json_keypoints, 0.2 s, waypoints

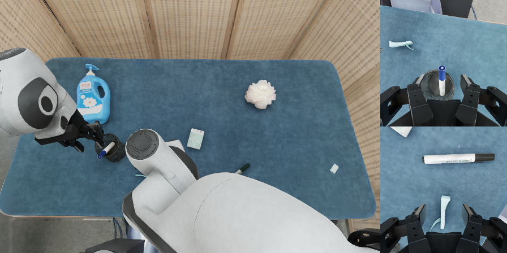R 327 78 86, 0 0 -100, -91 -41 0, 56. L 384 299 178, -28 -16 -94, -24 97 -10, 55. Camera 201 -21 832, 37 1 -93, 5 -100 1
{"right": {"points": [327.5, 78.3, 205.9, 361.9, 93.7, 85.9, 293.0, 62.7, 86.0]}, "left": {"points": [417.8, 318.5, 291.8, 374.9, 334.9, 174.9, 392.7, 262.8, 182.1]}}

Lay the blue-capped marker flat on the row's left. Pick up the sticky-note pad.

{"right": {"points": [325.4, 79.9, 192.4, 355.6, 93.2, 72.4, 295.1, 66.4, 72.5]}, "left": {"points": [415.6, 312.8, 281.8, 376.0, 321.7, 165.7, 387.8, 269.4, 170.1]}}
